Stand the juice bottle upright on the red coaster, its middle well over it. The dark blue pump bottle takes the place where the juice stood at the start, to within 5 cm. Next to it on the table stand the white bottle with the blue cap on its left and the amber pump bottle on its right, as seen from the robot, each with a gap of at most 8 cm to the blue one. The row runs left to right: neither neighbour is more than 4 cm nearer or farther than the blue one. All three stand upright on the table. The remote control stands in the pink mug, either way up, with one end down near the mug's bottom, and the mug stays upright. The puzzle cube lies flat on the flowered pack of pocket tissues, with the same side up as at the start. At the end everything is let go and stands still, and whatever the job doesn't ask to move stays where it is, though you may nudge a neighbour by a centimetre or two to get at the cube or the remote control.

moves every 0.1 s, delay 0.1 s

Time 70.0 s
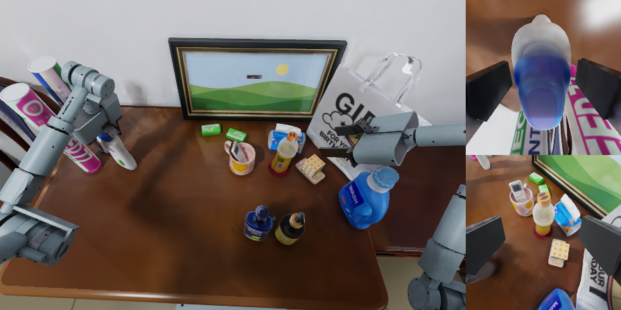C557 R568627346445571544563501577088e602635252 L390656365477597512453499412073e386615279 E500557

L500500500500499500487
L500500500500500500487
L500500500500500500487
L500500500500500500487
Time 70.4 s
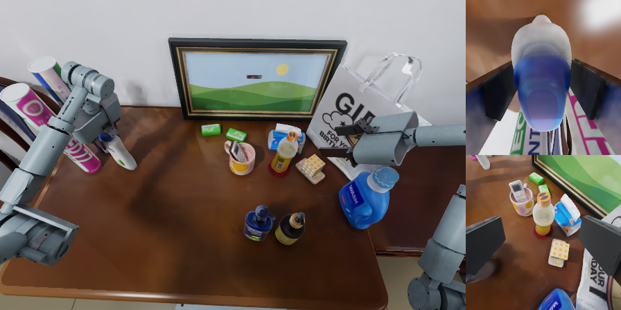C557 R568627346445571544563501577088e602635252 L390657365477597512453499412051e387615279 E500557

L500500500500500500487
L500500500500500500487
L500500500500500500494
L500500500500500500494
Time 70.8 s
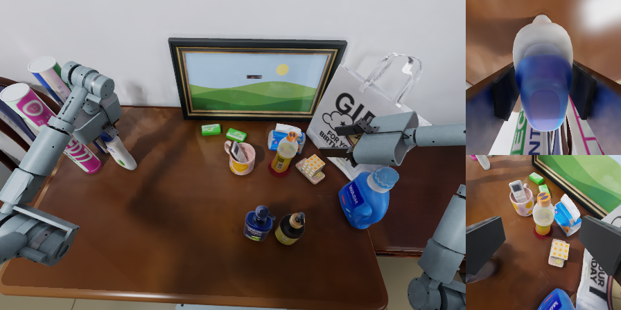C557 R568627346445571544563501577088e602635252 L390657366477597512453500412047e387614279 E500557

L500492500500500500494
L500484500500500500504
L507471495
L515459491
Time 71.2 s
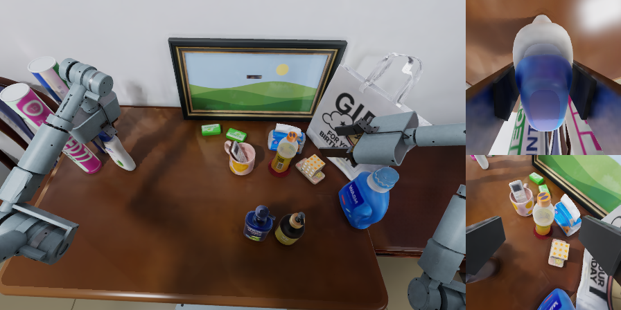C557 R568627346445571544563501577088e602635252 L391651363477597510453498412047e388613280 E500557

L520466489
L522477488
L513489493
L504497499e507501500
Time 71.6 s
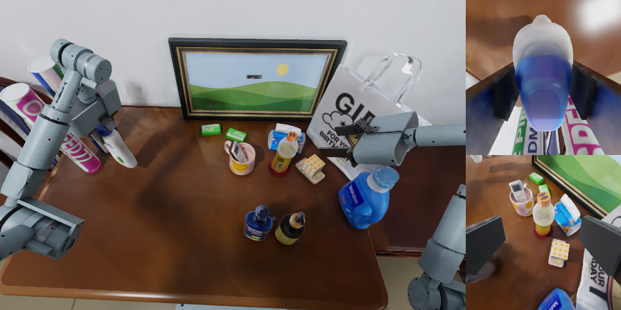C557 R568627346445571544563501577088e602635252 L399641359477597511452498412047e391612282 E500557

Le505501500
hold
hold
hold
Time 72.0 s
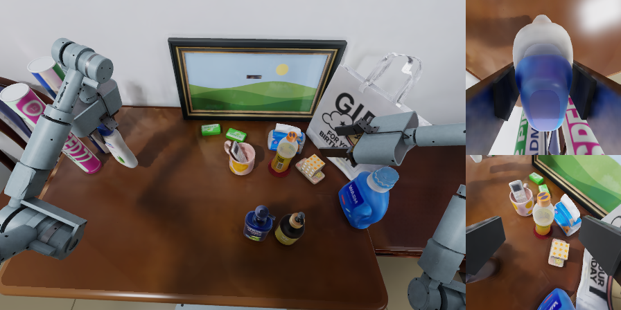C557 R568627346445571544563501577088e602635252 L399641359477597511453499412047e393613282 E500557

L506502498499503500500e503502499
L525508491498512502500e510508495
L549514482497523503500e518515488
L572519470496533503500e527521482
L589521457496541503500e533525476
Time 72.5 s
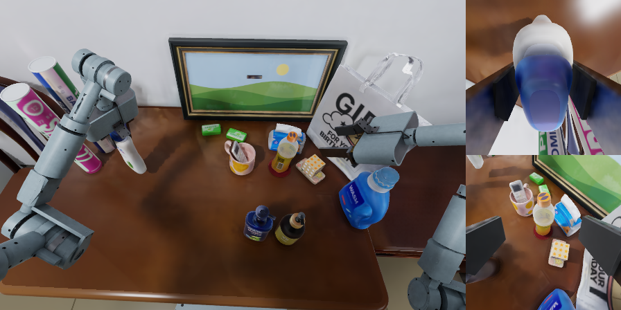C557 R568627346445571544563501577088e602635252 L417645353478596514428494431047e400618277 E500557

L601520445496546501500e538526471
L606514434496548499500e541525468
L603506427497548498500e542522466
L596497424499546496500e541518465
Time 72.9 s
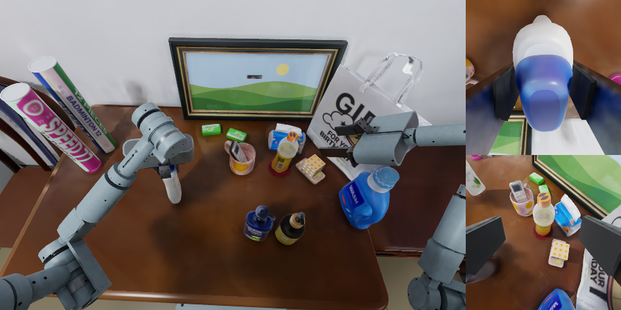C557 R568627346445571544563501577088e602635252 L460651327490597521400491495047e415627265 E500557

L583491426500541494500e537514466
L567486435501534494500e532510470
L548486450501525495500e525506477
L528490470500515496500e515503486
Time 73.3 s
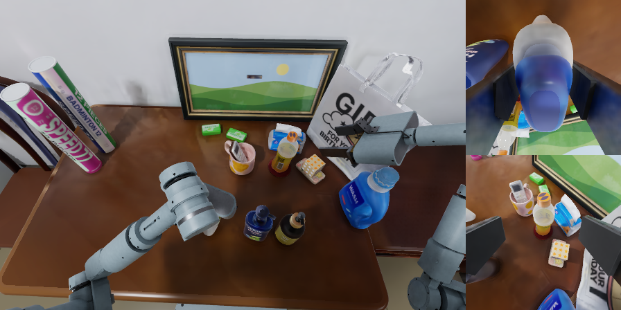C557 R568627346445571544563501577088e602635252 L489646300509597522411498546047e427632254 E500557

L510496489500505498500e505501494
L502499498
hold
hold
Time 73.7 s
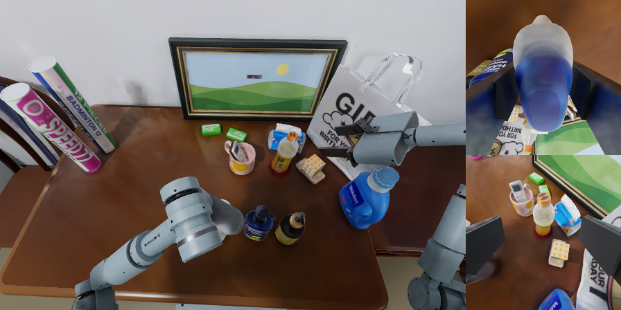C557 R568627346445571544563501577088e602635252 L491645298511597521413500549047e430633251 E500557

hold
L500505500
L500511500
L500513500
L500513500
L499513500e489503500
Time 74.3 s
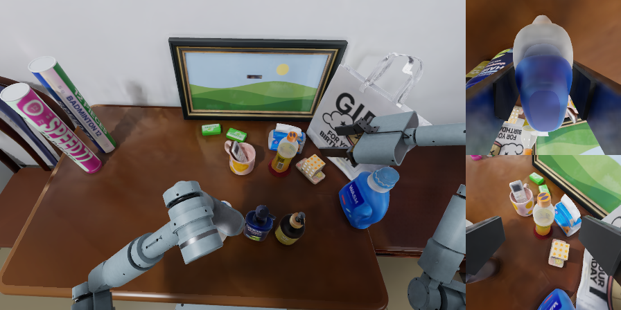C557 R568627346445571544563501577088e602635252 L491650298512597521413500549047e427634250 E500557

L499513500e489503500
L499512500
L500512500
L500510500
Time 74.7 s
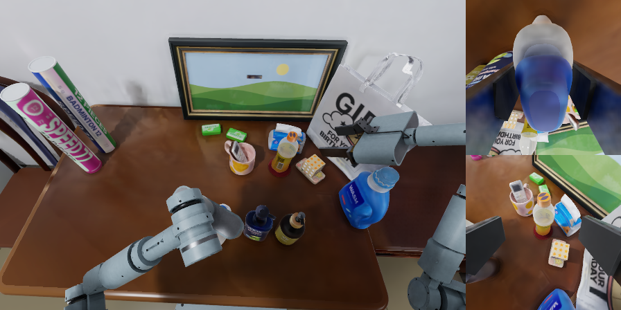C557 R568627346445571544563501577088e602635252 L491655298512597521413500549047e424635249 E500557

L499508500
L500506500
L500505499
L500503499500500500524
